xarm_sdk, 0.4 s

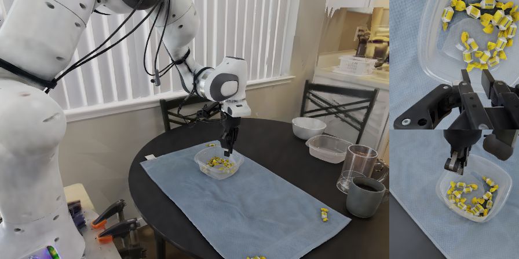R 621 122 102, 0 1 -100, 89 46 0, 22. Camera 25 -525 572, 52 76 -40, 83 -56 0
arm.set_servo_cartesian([620.9, 121.8, 102.2, 179.8, -0.4, 117.4])
arm.set_gripper_position(214)

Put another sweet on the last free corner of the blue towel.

arm.set_servo_cartesian([622.3, 123.4, 64.0, 180.1, -0.4, 111.7])
